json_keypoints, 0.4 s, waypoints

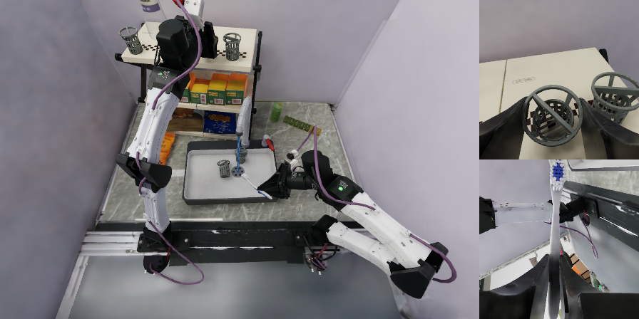R 126 -63 237, 26 84 -47, -29 -39 -87, 13. L 541 108 506, 93 -35 10, -35 -94 -1, 57. Camera -131 33 864, 51 -3 -86, -3 -100 2
{"right": {"points": [94.7, -164.6, 293.4, 130.8, -56.8, 251.7, 121.2, -69.7, 223.1]}, "left": {"points": [429.6, 150.6, 494.2, 527.6, 72.3, 506.3, 554.8, 144.3, 506.7]}}

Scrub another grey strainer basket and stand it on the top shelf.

{"right": {"points": [96.0, -165.0, 293.3, 129.2, -59.4, 245.9, 123.4, -67.3, 228.4]}, "left": {"points": [428.2, 155.8, 485.1, 534.5, 98.8, 498.6, 546.6, 132.6, 498.5]}}
